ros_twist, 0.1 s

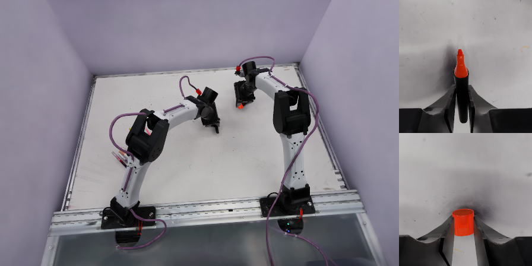R 495 -200 19, 33 19 -93, 14 -98 -15, 25. L 386 -69 23, 34 -37 -86, 1 -92 40, 15. Camera -137 27 889, 48 -2 -87, -7 -100 -2

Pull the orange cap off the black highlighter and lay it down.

right_twist: {linear: {x: 0.001, y: 0.002, z: 0.004}, angular: {x: 0.00, y: 0.00, z: 0.00}}
right_gripper: {position: 0.000}
left_twist: {linear: {x: 0.000, y: 0.000, z: 0.000}, angular: {x: 0.03, y: -0.01, z: -0.02}}
left_gripper: {position: 0.000}
